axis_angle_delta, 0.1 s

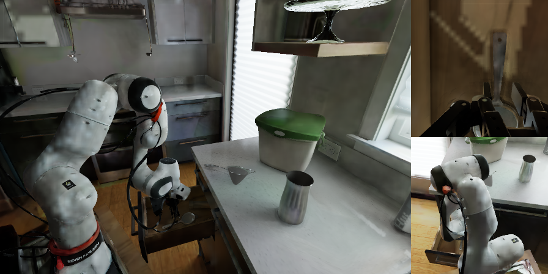R 376 70 -264, -1 0 -100, 34 94 -1, 31. Camera 2 -576 546, 61 66 -44, 73 -68 -1

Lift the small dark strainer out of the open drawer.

position: 0.0 0.0 -0.9; rotation: 0.92 0.36 -0.18 0.1; gripper: 3.1
